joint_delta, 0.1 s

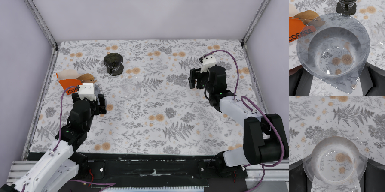R joints 9 82 40 17 -3 -2, 406 -225 129, 88 22 -42, 24 -97 0, 69. L joints -23 40 21 -1 -21 -6, 275 247 154, 95 -2 -32, -3 -100 -2, 73. Camera -160 11 953, 49 2 -87, 0 -100 -2

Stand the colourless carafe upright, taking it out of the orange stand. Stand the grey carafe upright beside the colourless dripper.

R558444484518503505482 L440524498519538515476
